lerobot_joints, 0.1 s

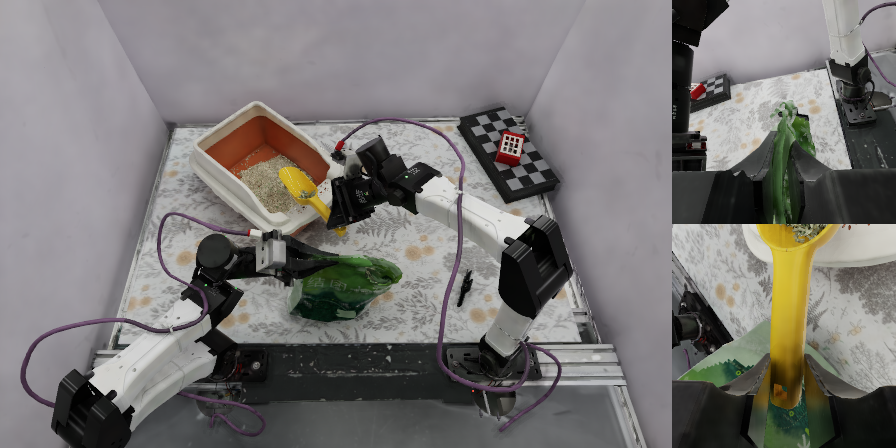R joints 40 99 82 -30 -27 20, 277 46 189, 17 73 -66, 58 -62 -53, 25. L joints -34 43 24 32 55 2, 133 48 290, 1 -99 13, -97 -4 -23, 7. Camera -188 26 957, 51 2 -86, 0 -100 -2
{"right_j1.pos": 39.8, "right_j2.pos": 98.9, "right_j3.pos": 82.0, "right_j4.pos": -30.1, "right_j5.pos": -26.8, "right_j6.pos": 20.2, "right_grip.pos": 27, "left_j1.pos": -34.2, "left_j2.pos": 43.0, "left_j3.pos": 24.5, "left_j4.pos": 31.5, "left_j5.pos": 54.7, "left_j6.pos": 2.4, "left_grip.pos": 8}

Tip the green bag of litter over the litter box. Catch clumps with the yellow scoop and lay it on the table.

{"right_j1.pos": 40.3, "right_j2.pos": 100.2, "right_j3.pos": 84.2, "right_j4.pos": -26.2, "right_j5.pos": -23.6, "right_j6.pos": 20.6, "right_grip.pos": 0, "left_j1.pos": -34.8, "left_j2.pos": 43.9, "left_j3.pos": 21.9, "left_j4.pos": 35.9, "left_j5.pos": 54.2, "left_j6.pos": -0.7, "left_grip.pos": 0}
